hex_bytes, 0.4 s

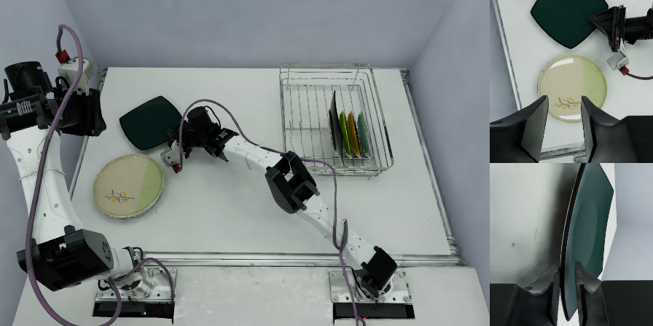R -246 936 633, -87 44 20, -37 -87 32, 14. L -355 654 476, 14 72 68, 98 0 -19, 36. Camera 962, 0 87 49, 100 0 0

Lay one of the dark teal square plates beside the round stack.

83A7EA6BE8037FE806C53800800800800800800971
